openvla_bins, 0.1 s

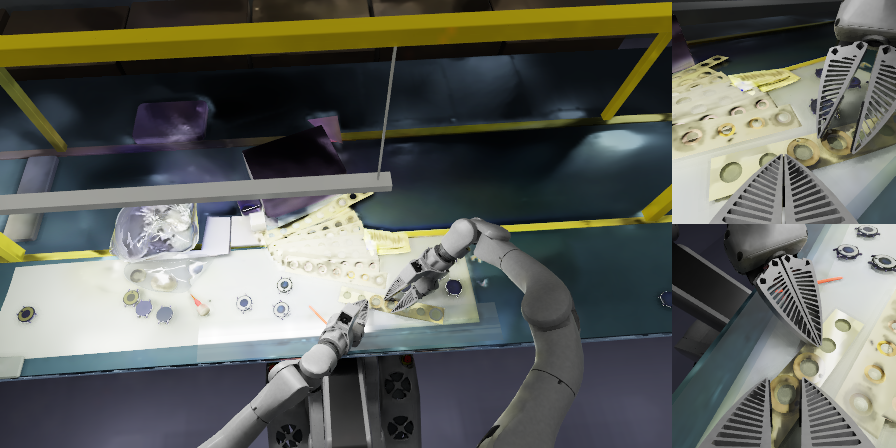R 165 233 1332, -51 64 58, -46 -77 44, 33. L 84 237 1339, 42 -33 84, 86 44 -26, 0. Camera 1301, 0 -49 -87

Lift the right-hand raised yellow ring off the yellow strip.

128 128 128 128 128 128 61 128 128 128 128 128 128 0
